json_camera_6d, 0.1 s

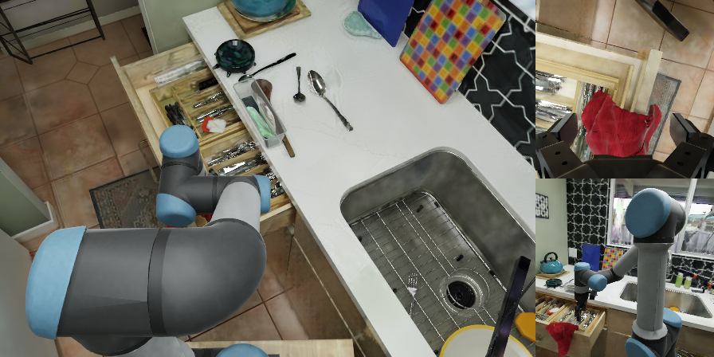R -179 69 1128, 0 50 87, -75 57 -33, 85. Camera 1058, 0 -51 -86
{"arm": {"position": [-0.179, 0.069, 1.128], "rotation": [0.656, 0.653, -0.378, -0.755, 0.568, -0.329], "gripper": 0.085}}

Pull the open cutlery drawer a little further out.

{"arm": {"position": [-0.199, 0.093, 1.149], "rotation": [0.509, 0.743, -0.434, -0.860, 0.438, -0.260], "gripper": 0.085}}
